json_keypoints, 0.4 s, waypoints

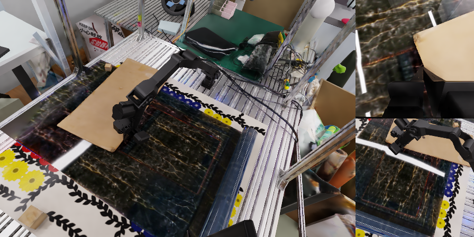R 560 -150 16, 42 -11 -90, -26 -97 0, 0. Camera 891 190 797, -57 -21 -79, -50 86 13
{"arm": {"points": [510.0, -137.1, 124.3, 562.9, -140.7, 16.3, 557.8, -160.0, 16.3]}}

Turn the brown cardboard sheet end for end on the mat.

{"arm": {"points": [510.7, -157.4, 123.5, 565.3, -163.0, 16.3, 559.5, -182.1, 16.3]}}
